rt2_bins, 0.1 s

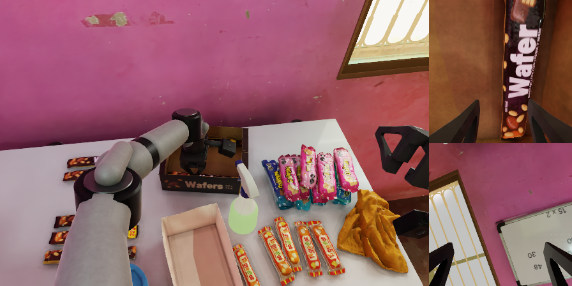R 281 -266 415, 92 2 -39, 12 93 34, 89. L 537 46 42, -8 0 -100, -98 20 8, 47. Camera 11 62 778, 64 -8 -77, -13 -99 0

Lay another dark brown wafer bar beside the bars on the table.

0 128 128 128 128 128 128 3 126 129 128 128 128 128 122
